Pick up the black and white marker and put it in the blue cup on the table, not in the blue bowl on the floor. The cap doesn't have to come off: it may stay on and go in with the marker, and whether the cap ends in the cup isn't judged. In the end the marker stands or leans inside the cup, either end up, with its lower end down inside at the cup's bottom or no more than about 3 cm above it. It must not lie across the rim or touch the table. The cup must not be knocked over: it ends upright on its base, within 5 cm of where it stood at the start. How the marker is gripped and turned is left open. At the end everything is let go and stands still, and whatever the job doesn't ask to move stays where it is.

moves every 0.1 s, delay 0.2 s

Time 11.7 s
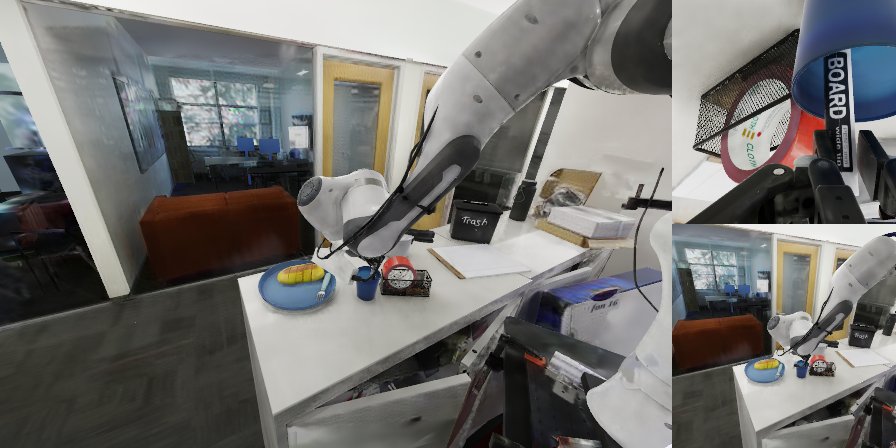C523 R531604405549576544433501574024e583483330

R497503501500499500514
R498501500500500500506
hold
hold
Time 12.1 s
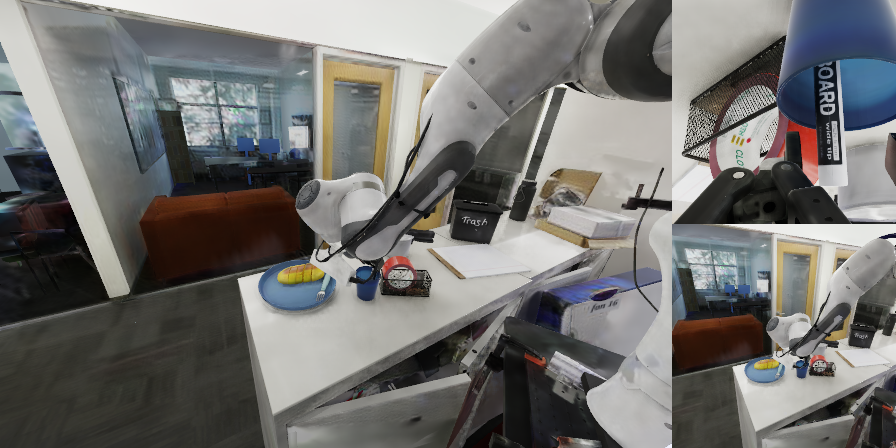C523 R530605406548575545432500573046e582484330

R501499499
R502499498
R502500498
R502500498
R502500498
R501490497499500500515
R500480496499500500515
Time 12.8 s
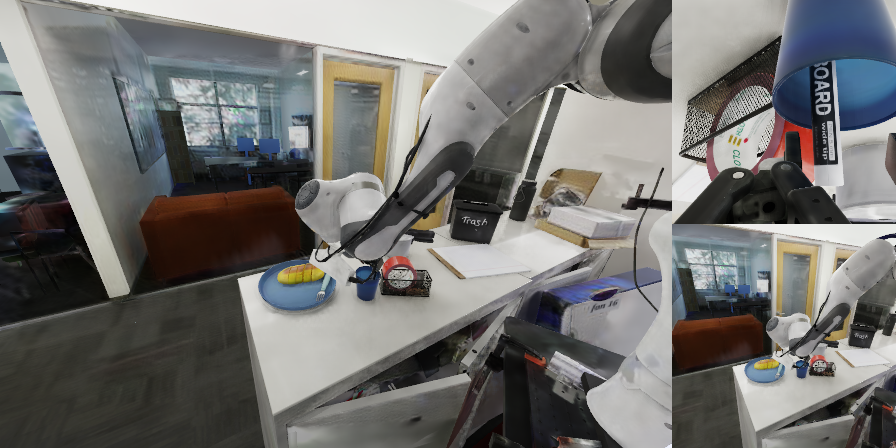C523 R529605406548575545432500573047e582484330

R498460495499500500527
R498442493499500500519
R500429493499500499522
R501424492498500499518
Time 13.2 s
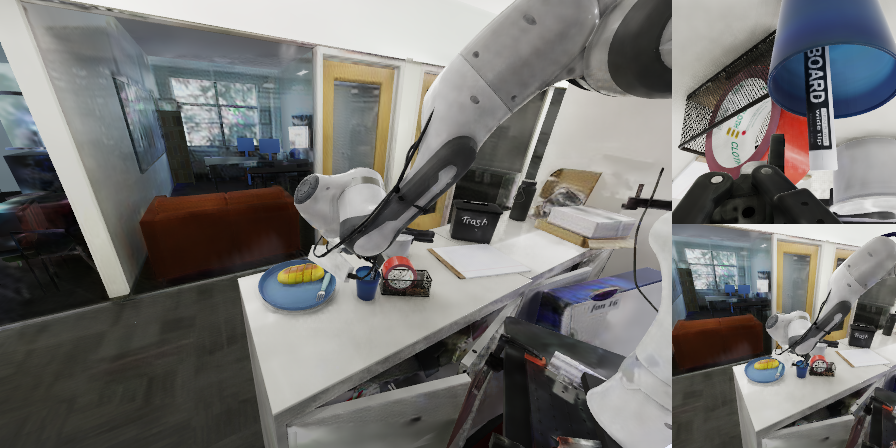C523 R528599406548575546432499573067e585482329

R503425492498500499509
R504428493
R505450493497500498500
R506472494497500498500
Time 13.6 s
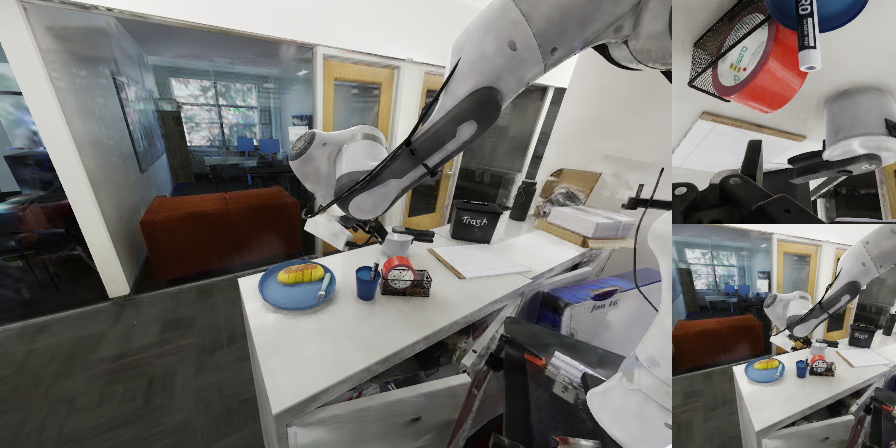C523 R526577406547575546432497573084e592476327

R506489495497500498500
R506498495498500497500
R506499496498500497500
R505499496498500497500
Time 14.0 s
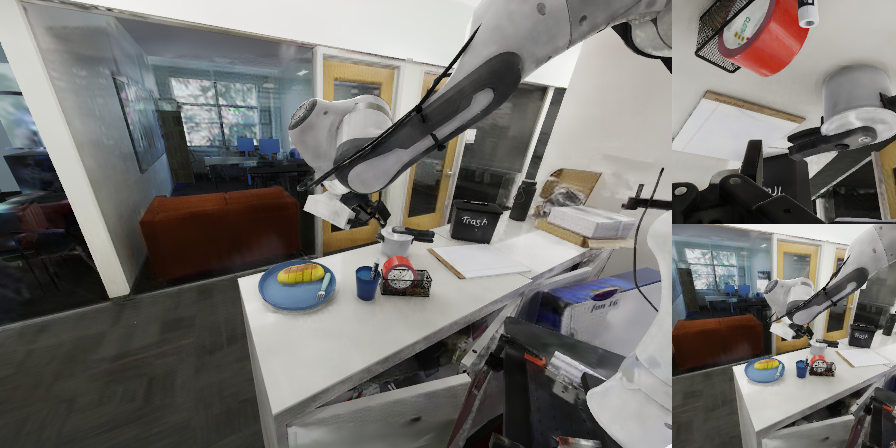C523 R526570405546576546432497573084e595474326

R504499496
R502499497
hold
hold
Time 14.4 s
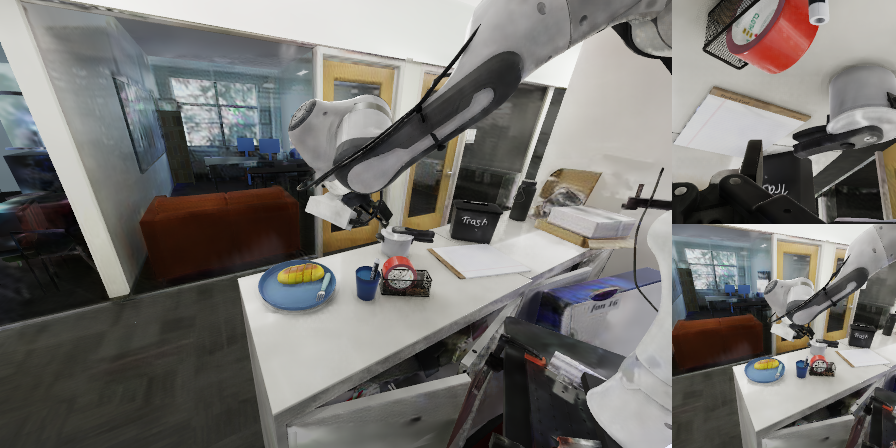C523 R528570404548575545432500573084e595474326

hold
hold
hold
hold
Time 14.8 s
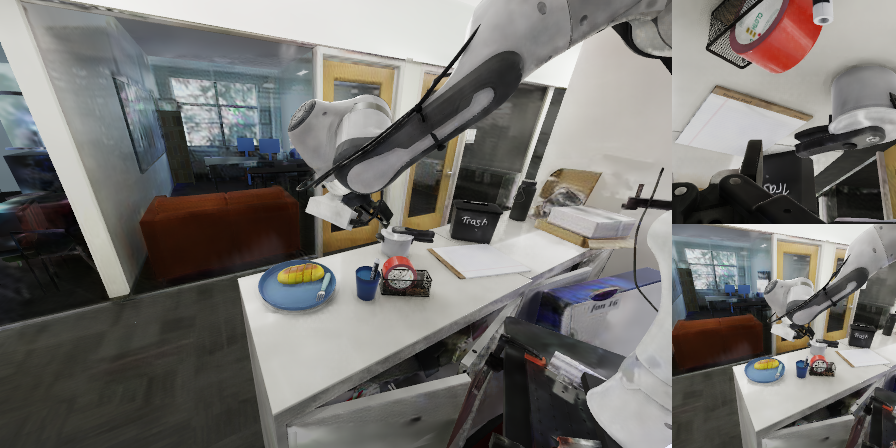C523 R528570404549575545432501573084e595474326

hold
hold
hold
hold
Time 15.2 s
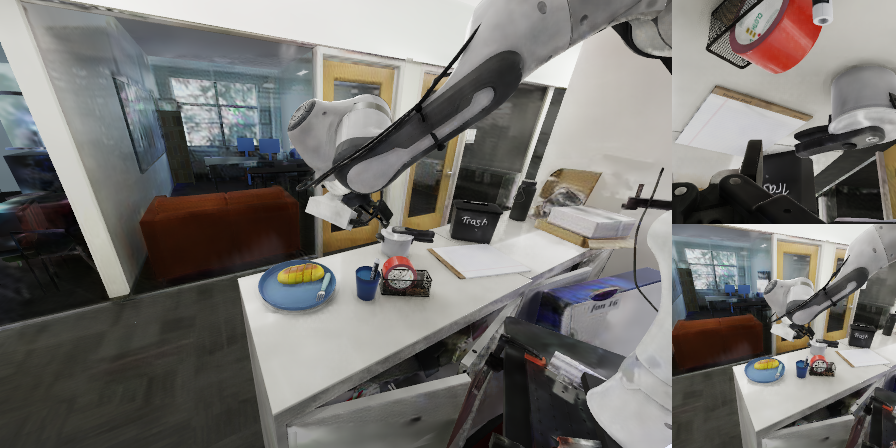C523 R528570404549575545432501573084e595474326

hold
hold
hold
hold
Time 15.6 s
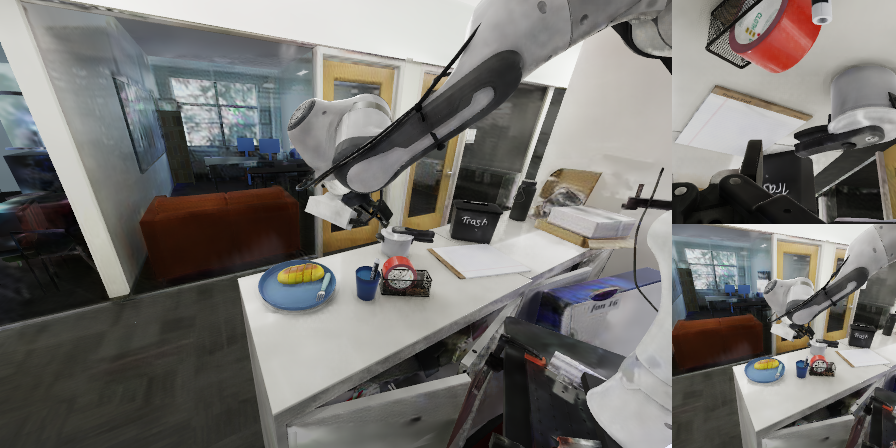C523 R528570404548575545432501573084e595474326

done
